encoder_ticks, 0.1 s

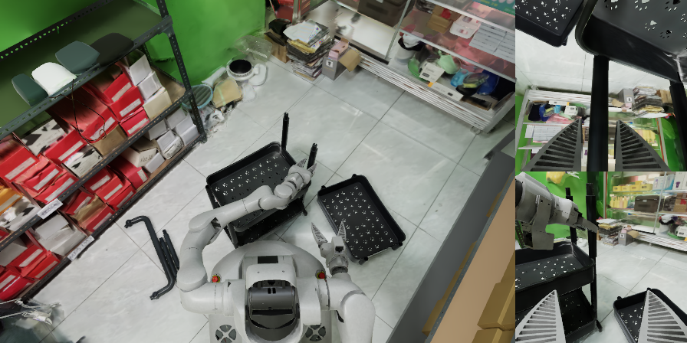R joints -127 3 9 -163 6 -18 5, 338 -267 529, 93 -1 -38, -2 -100 0, 119. L joints -4 15 71 -96 105 -30 -46, 646 -225 551, 75 -49 -45, 54 84 -1, 46. Camera -138 21 1786, 52 1 -85, -3 -100 -3
599,2080,2147,195,2119,1845,2103,119,2008,2215,2855,955,3247,1708,1523,46

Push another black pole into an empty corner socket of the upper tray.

599,2080,2147,195,2119,1845,2103,119,2010,2218,2855,951,3246,1708,1523,48
